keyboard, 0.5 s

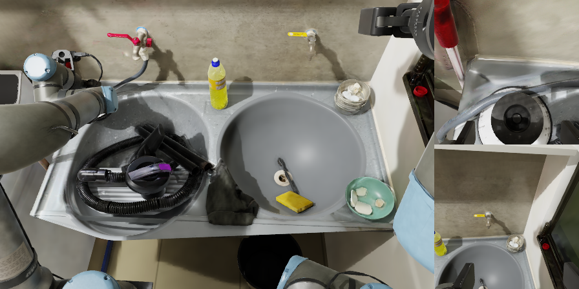R 237 267 356, 23 57 79, 97 -11 -20, 87. L -513 866 834, -2 84 54, 100 0 2, 87. Camera 996, -4 83 56, 100 5 0

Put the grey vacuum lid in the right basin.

L> d102 r4 s59 k8 e18 j6
